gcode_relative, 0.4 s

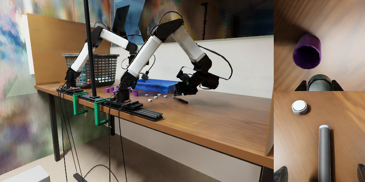R 331 -382 41, 38 69 -62, 87 -49 -1, 62. L 234 -102 64, -1 0 -100, -84 -55 1, 20. Camera -519 -792 242, 74 64 -20, 66 -75 0

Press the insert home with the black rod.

T1 G91 G1 X0.0 Y0.0 Z0.0 A0.0 B0.0 C0.0 S62.5
T2 G91 G1 X0.0 Y-0.3 Z-0.8 A0.2 B0.1 C0.1 S14.3
